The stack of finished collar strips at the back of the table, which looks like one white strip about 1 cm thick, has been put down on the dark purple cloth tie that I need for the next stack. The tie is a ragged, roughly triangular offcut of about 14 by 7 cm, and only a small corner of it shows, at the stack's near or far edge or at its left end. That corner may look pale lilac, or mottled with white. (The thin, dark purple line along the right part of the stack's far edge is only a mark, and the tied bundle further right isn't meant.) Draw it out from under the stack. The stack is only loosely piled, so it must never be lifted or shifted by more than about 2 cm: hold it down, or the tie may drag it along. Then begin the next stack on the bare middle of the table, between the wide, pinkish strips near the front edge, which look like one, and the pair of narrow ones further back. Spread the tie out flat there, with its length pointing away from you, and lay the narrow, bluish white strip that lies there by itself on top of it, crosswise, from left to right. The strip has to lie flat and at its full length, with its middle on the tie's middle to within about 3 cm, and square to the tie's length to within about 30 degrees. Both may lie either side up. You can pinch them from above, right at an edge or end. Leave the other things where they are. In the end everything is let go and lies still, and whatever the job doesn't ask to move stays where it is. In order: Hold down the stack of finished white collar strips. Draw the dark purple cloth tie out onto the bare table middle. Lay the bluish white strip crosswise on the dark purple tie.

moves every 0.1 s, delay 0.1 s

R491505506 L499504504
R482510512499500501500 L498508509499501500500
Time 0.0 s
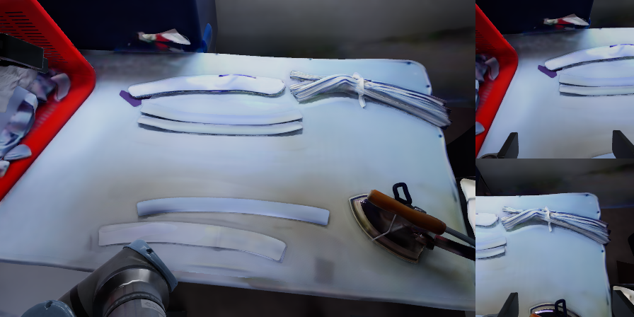C562 R593581325501586551600502494088 L413584339503587549599502489087

R463520524498500501500 L497517517498502501500
R446528534497500502500 L495524525497503501500
R431536543495499503487 L494533534495505502489
R420542550494499504487 L492540541494506502489
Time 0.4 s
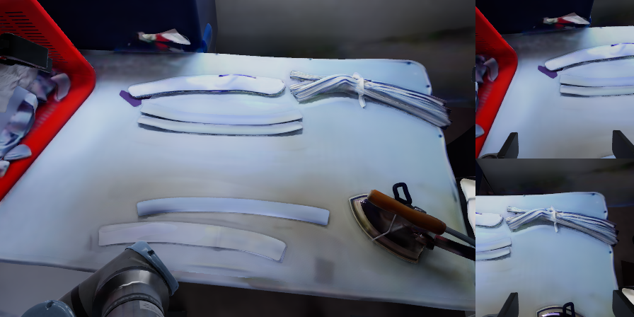C562 R586585330500587550600503494088 L412587342504588548599503487087

R413546553492499505478 L491546547492508502482
R409548556491499506478 L490550551491509502482
R407549556490498507476 L490552554490510503479
R406548557490498507482 L490553555490510503485
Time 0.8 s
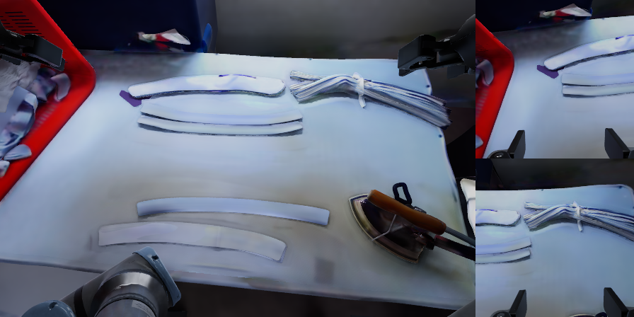C562 R566596343496590544600507494072 L410597353505591542598504481075

R405548557489498508478 L490553556489511504480
R405548558488498508482 L490553556489512504484
R405548558488498509478 L490554556488513504481
R405548558487498509482 L490554556488513504485
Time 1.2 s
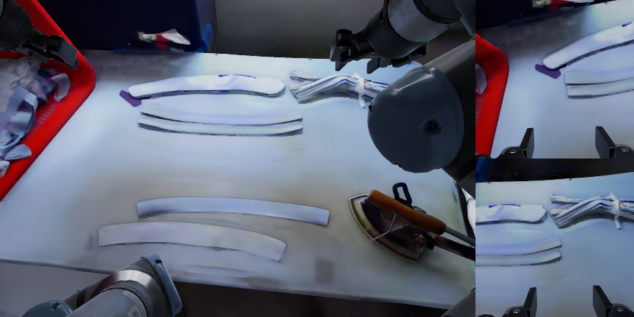C562 R544607357490593536599513495054 L408610366505594533596504472059

R405549558487498509477 L490554556488513504481
R406549558487498509481 L489554556488513505485
R406549558487498509477 L489554556488513505480
R406549558488498509481 L489554556488513505484
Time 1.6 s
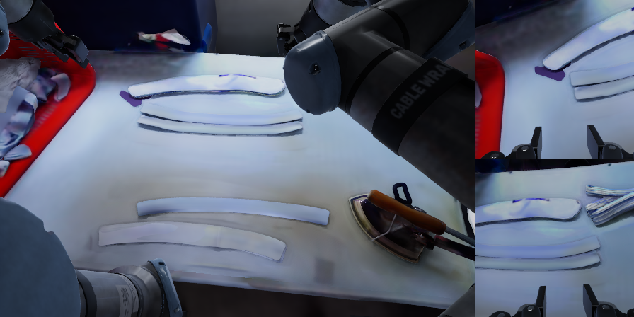C562 R522619371482595525598520495036 L406623379505597523592504461044

R406549558488498509478 L489554556488513504483
R405549558488498509482 L490554555488512504487
R405549558489499508478 L490554552489512503492
R406549558490499507482 L491554549489511503500
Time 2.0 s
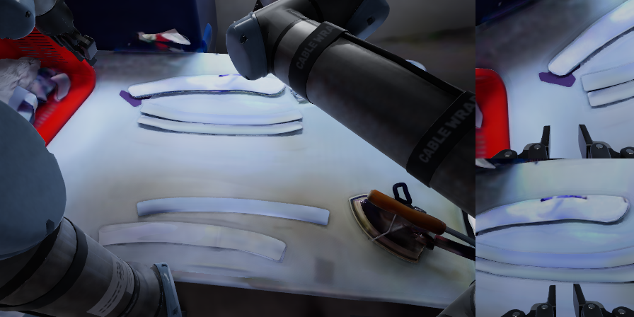C562 R500630385475596515596526494018 L403636393503599513587503451029

R407550557491499506485 L491555545491510503500
R407550557491499506489 L492555541492509503500
R411552554493499505494 L493555535493507502500
R414554551494499504500 L493555530494506502500
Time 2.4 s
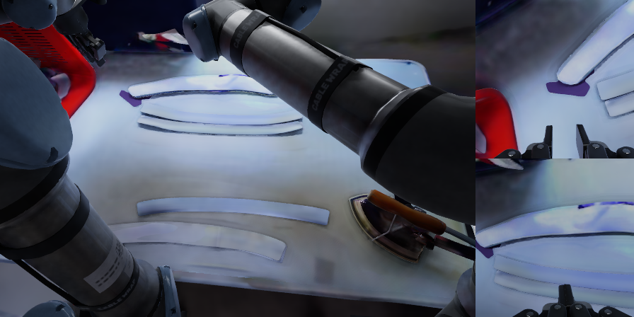C562 R477642399469595508595531493001 L401648404501600504583501444026

R422558545496499503500 L495555523496504501500
R428562540497499502500 L496555517497503501500
R439566531 L497553512
R449569524 L497550509
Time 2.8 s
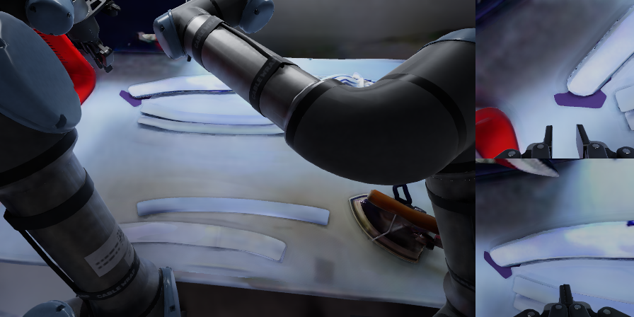C562 R458655411466594504594534492000 L400661410500600501581500441026

R460563517 L498543506
R469555512 L499536504
R479539508 L499525502
R487525505 L500516501
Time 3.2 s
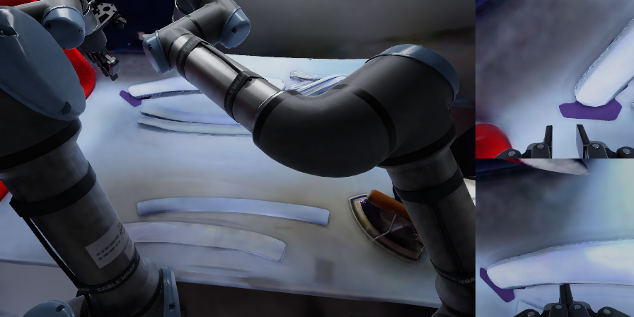C562 R448670416466594503594534493000 L399672412500600500580500440026

R493514503 L500509500
R496507501 L500505500
R498504501 L500503500
R499502500
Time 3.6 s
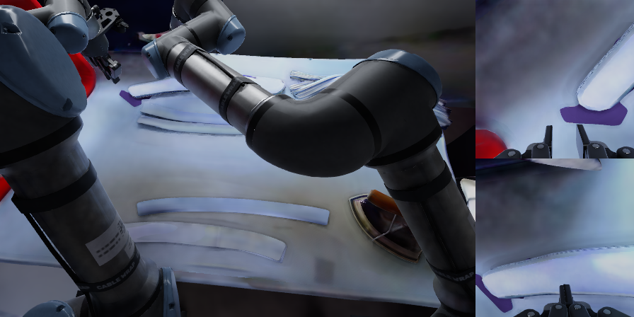C562 R446675416466594503594534493000 L399675412500600500580500440026

hold
hold
hold
hold
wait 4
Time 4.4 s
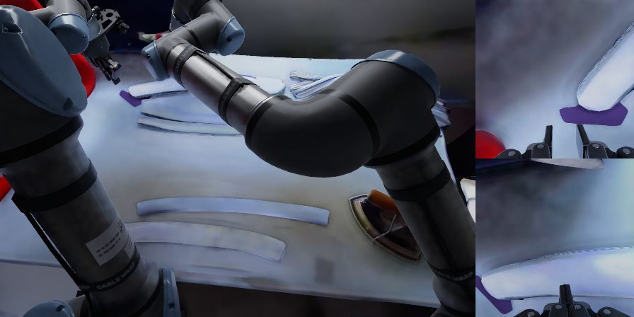C562 R445675416466594503594534493000 L399675412500600500580500440026

hold
R500498501
hold
hold
hold
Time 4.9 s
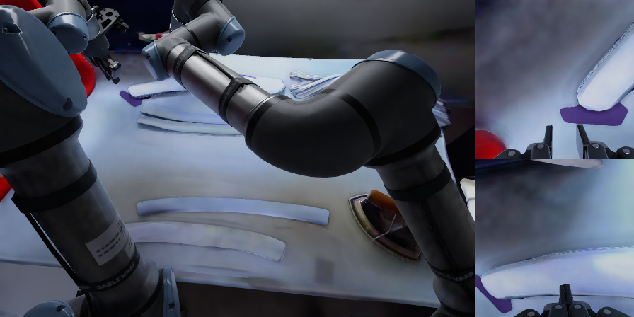C562 R445675416466594503594534492000 L399675412500600500580500440026

hold
hold
hold
hold
hold
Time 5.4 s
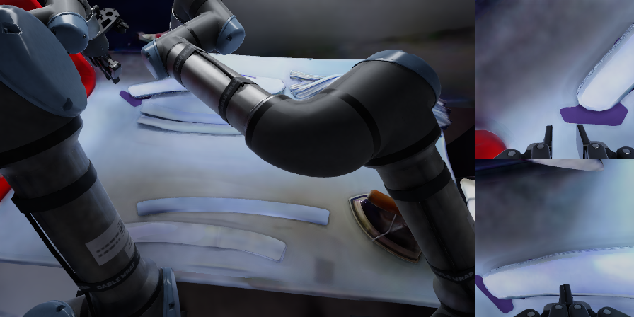C562 R445675417466594503594534493000 L399675412500600500580500440026

R500502499
R500502499
R497510500 L501511499
R495518501 L502522499
R493525502 L503531499
R492529502 L503538498500499500500
R494528502 L503535499
R496526501 L502531499
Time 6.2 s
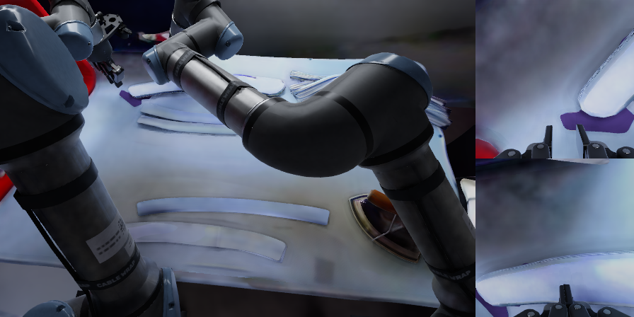C562 R444680417466594502594534493000 L399680412500600500580500440026

R497521501 L501522499
R498517500 L501515499
R499513500 L501509498
R499508499 L501506498
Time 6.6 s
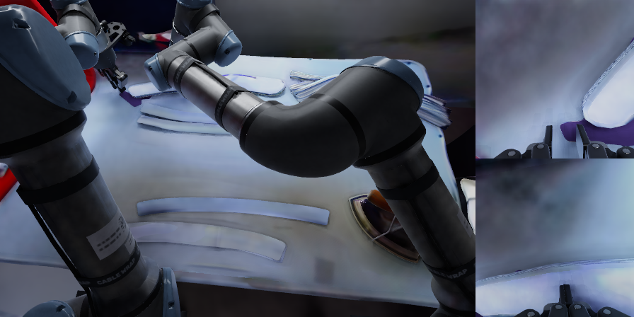C562 R443685417466594503594534493000 L399686412500600501581501441026

R500505499 L501504498499500500475
R500503499 L500502499499500500475
L500500500499500500475
hold
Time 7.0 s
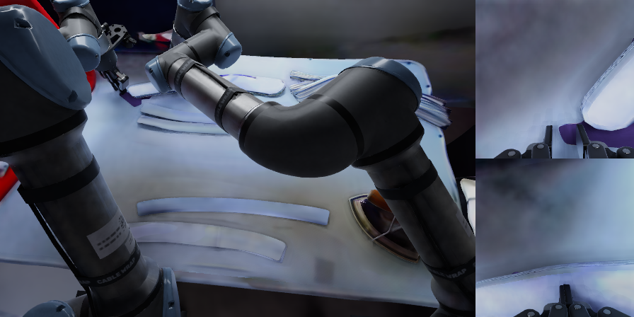C562 R443686417466594503594534493000 L400687411500600500581500441021

L500498501500500500483
L500498501500500500488
L500498501501500500488
L500499501501500500488
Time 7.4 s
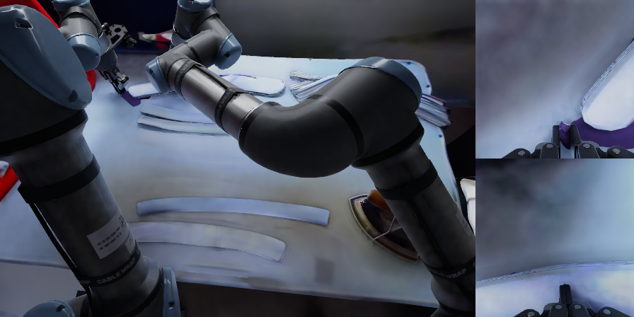C562 R443687417466594503594534493000 L400687411500600499581500441013

hold
hold
hold
hold
hold
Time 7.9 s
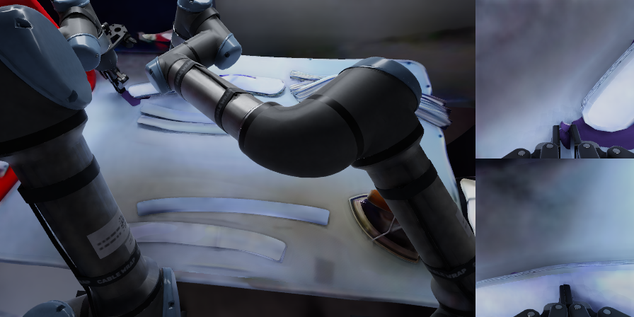C562 R443687417466594503594534493000 L400687412500600500581500441013

hold
hold
hold
hold
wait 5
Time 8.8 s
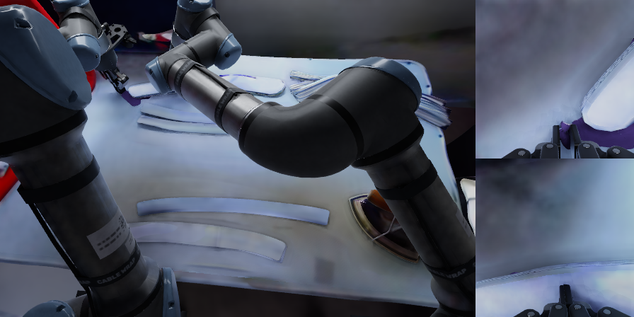C562 R443687417466594503594534492000 L400687412500600500581500441013

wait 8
L494498495
L489496491
L484494487
L480491484
L477489481
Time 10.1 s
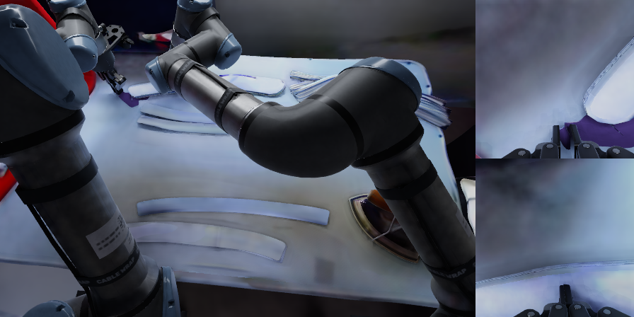C562 R443687417466594503594534493000 L398687410500600500581500441013

L475487480
L473483478
L472480477
L473473476
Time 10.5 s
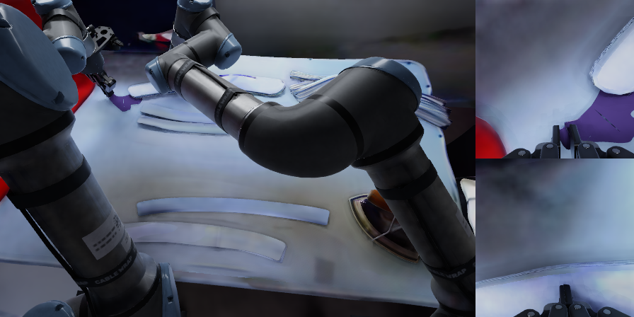C562 R443687417466594503594534493000 L392684406500600500581500441013

L474467475
L477459476
L480452476
L487445478
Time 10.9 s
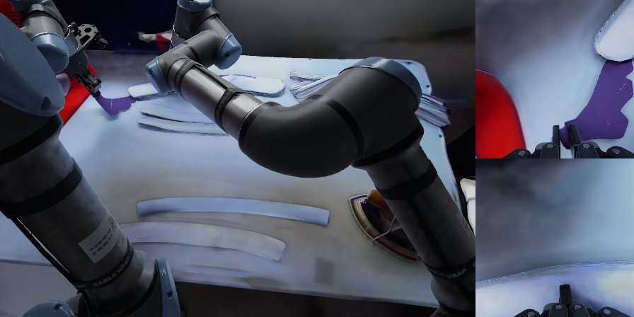C562 R443687417466594503594534493000 L385677400500600500581500441013

L492439479
L500434481
L506430484
L509437487
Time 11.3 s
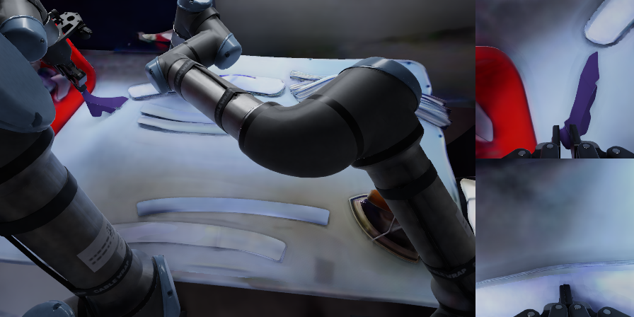C562 R443687417466594503594534493000 L383663396500600500581500441012

L510445489
L508461492
L506475495
L504486497
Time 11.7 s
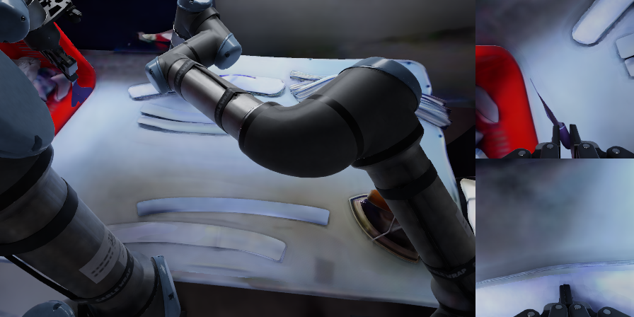C562 R443687417466594503594534493000 L384650393500600500581500441012

L502492499
L501496499
hold
hold
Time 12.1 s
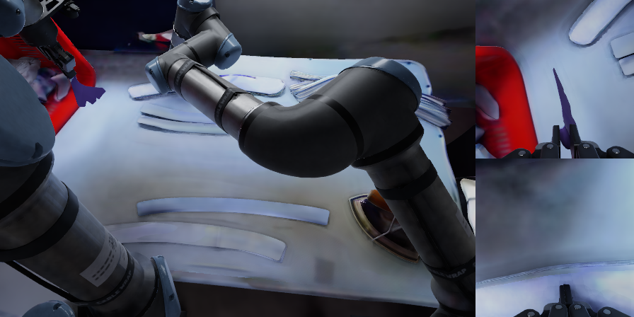C562 R443687417466594503594534493000 L385647392500600500581500441012

L500502501
L500503501
L500503501
L500503500
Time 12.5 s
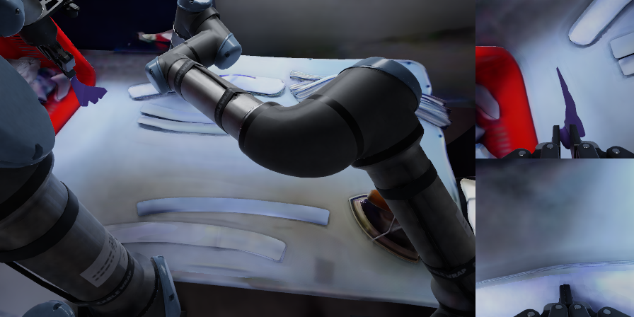C562 R443687417466594503594534493000 L385647392500600501581501441012

L500503500
L500502499
hold
hold
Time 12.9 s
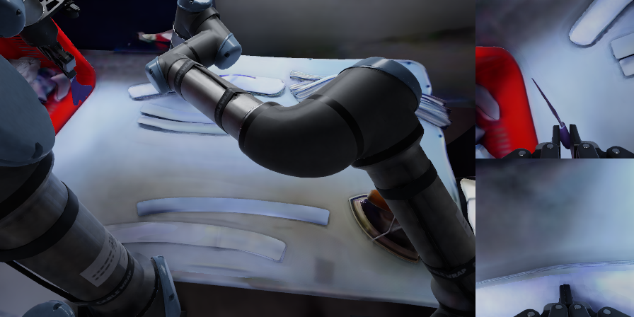C562 R443687417466594503594534493000 L385647392500600501581501441012

hold
hold
hold
hold
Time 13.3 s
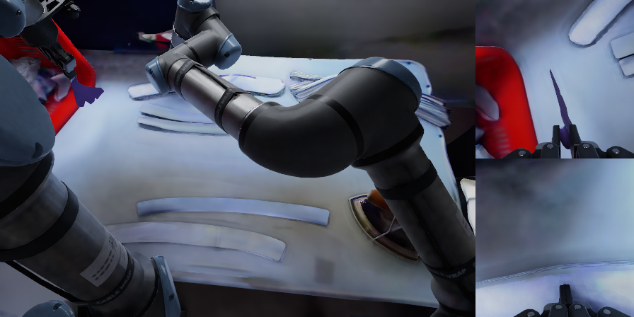C562 R443687417466594503594534493000 L385647392500600500581500441012

hold
hold
hold
hold
